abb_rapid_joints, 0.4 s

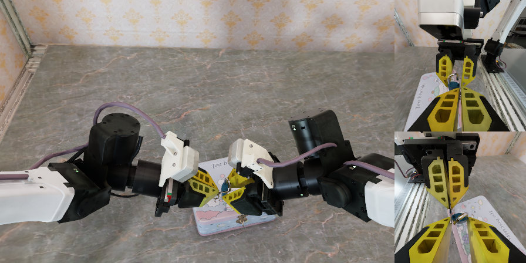R joints 31 73 39 -13 -43 -36, 210 -45 140, 7 84 -54, 100 -9 -1, 23. L joints -35 81 32 26 49 17, 199 -12 159, 1 -96 -27, -100 -2 2, 1. Camera -98 -19 697, 62 6 -78, 7 -100 -2
T_ROB_R: MoveAbsJ [31.2,72.8,39.2,-13.4,-42.6,-35.8], vmax, fine, tool0;
T_ROB_R: g_MoveTo 22.8;
T_ROB_L: MoveAbsJ [-35.2,80.8,31.5,25.9,48.5,16.7], vmax, fine, tool0;
T_ROB_L: g_MoveTo 0.6;

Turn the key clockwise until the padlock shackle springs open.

T_ROB_R: MoveAbsJ [27.1,85.0,52.7,-35.4,-55.2,-63.1], vmax, fine, tool0;
T_ROB_R: g_MoveTo 0.0;
T_ROB_L: MoveAbsJ [-35.4,80.5,32.2,26.4,49.0,16.3], vmax, fine, tool0;
T_ROB_L: g_MoveTo 0.0;
